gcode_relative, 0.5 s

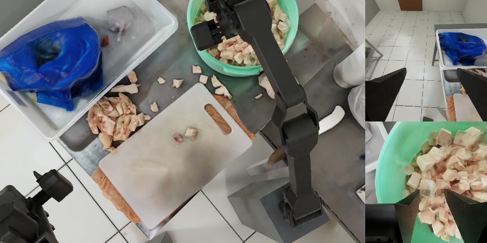R 495 -276 201, 29 -2 -96, -10 -99 -1, 42. L 348 307 340, 74 17 -65, 23 -97 0, 86. Camera 180 15 1226, 15 -8 -99, -48 -88 0

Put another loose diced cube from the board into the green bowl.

T1 G91 G1 X-35.3 Y39.7 Z45.5 A5.9 B-1.5 C-12.6 S41.9
